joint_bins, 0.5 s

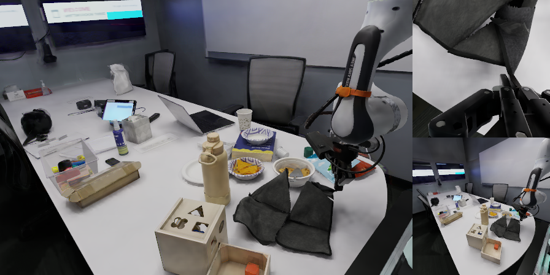R joints -39 24 -1 -159 -20 182 114, 288 -202 77, 0 2 -100, 71 -71 -1, 6. Camera 15 527 604, 72 -56 -42, -65 -75 -10

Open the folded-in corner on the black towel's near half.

128 128 128 128 125 128 130 0
